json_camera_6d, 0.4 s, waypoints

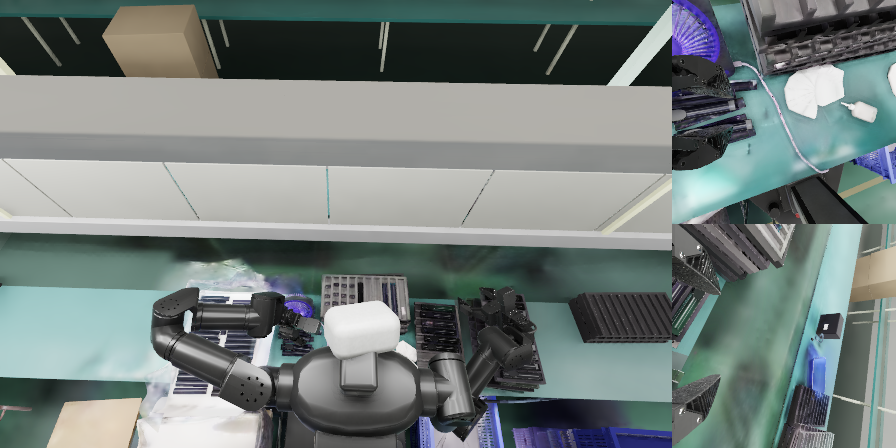R 498 259 1231, -30 -31 90, 92 -33 20, 92. L -115 438 1266, 31 57 76, -30 82 -49, 32. Camera 1417, 0 -54 -84
{"right": {"position": [0.498, 0.259, 1.231], "rotation": [-0.237, -0.892, -0.385, 0.923, -0.330, 0.196], "gripper": 0.092}, "left": {"position": [-0.115, 0.438, 1.266], "rotation": [0.901, 0.079, -0.426, -0.304, 0.817, -0.491], "gripper": 0.032}}

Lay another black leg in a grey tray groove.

{"right": {"position": [0.498, 0.259, 1.231], "rotation": [-0.237, -0.892, -0.385, 0.923, -0.330, 0.196], "gripper": 0.092}, "left": {"position": [-0.192, 0.496, 1.326], "rotation": [0.979, 0.047, -0.198, -0.149, 0.828, -0.540], "gripper": 0.034}}
